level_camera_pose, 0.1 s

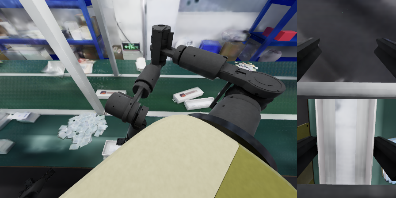R -111 557 149, -27 96 2, 4 -1 100, 75. L -655 782 62, -48 69 54, 72 -3 69, 78. Base. Head -42 49. Camera 609, 0 75 66, 100 0 0
R472639287473596502504499600075 L336696265452569554572497569078 B500500500 E500500

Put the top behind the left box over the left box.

R472639287473596502504499600078 E501500
